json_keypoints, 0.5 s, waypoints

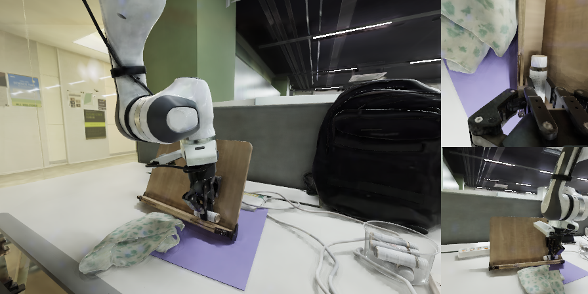R 483 -86 59, 17 -2 -99, 98 -13 17, 22. Camera 84 -326 303, 89 45 -13, 45 -89 2
{"arm": {"points": [463.1, -83.8, 177.4, 462.3, -83.7, 55.6, 503.7, -89.3, 62.7]}}

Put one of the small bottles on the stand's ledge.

{"arm": {"points": [458.2, -80.8, 177.2, 469.3, -81.9, 57.3, 489.0, -84.5, 60.9]}}
